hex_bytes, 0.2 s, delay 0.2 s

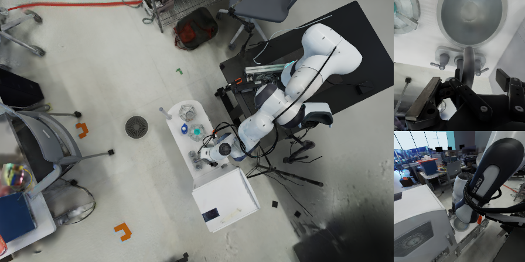R 55 1368 -79, -27 94 -21, 63 1 -78, 63. Camera 1511, 0 100 9, 100 0 0

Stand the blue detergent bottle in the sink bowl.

8396AF7F67CE80D751435
